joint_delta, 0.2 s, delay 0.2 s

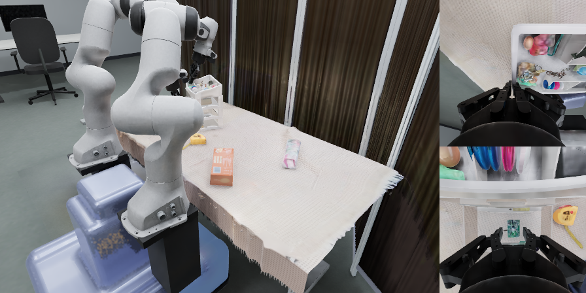R joints 43 34 12 -101 -26 134 50, 425 271 115, 19 -8 -98, -41 -91 0, 49. L joints 7 23 -3 -97 12 99 -21, 561 337 221, -36 15 -92, -40 -92 1, 5. Camera -357 -892 650, 59 64 -49, 73 -68 0

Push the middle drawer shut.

R517429503443477525538499 L500500500500500500500495
